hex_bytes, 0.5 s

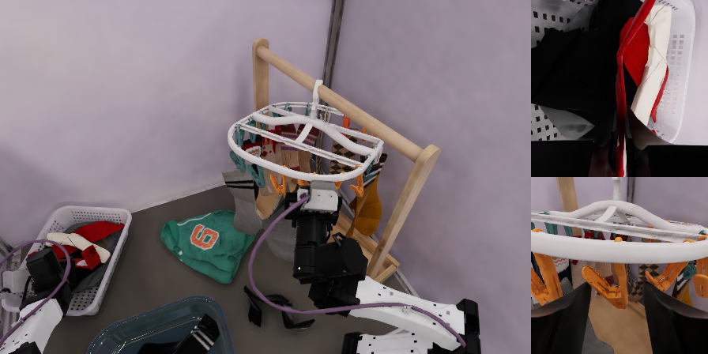R 91 550 458, 10 -20 97, 99 -1 -11, 50. L -580 889 464, -58 56 60, 1 -73 69, 5. Camera 1013, -1 74 67, 100 1 0

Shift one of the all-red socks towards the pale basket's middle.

8008008008008008006A77957F188371D809754FFF
